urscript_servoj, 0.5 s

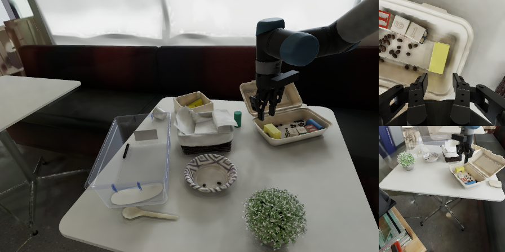R joints -214 -67 107 -128 -93 166, 532 -212 87, -6 -2 -100, 34 94 -4, 40. Camera 265 469 517, 57 -61 -55, -76 -64 -8
servoj([-3.7333, -1.1658, 1.8604, -2.2311, -1.6234, 2.9003])
rq_move(134)

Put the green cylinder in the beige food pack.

servoj([-3.5922, -1.0738, 1.6666, -2.1128, -1.8058, 2.1083])
rq_move(104)
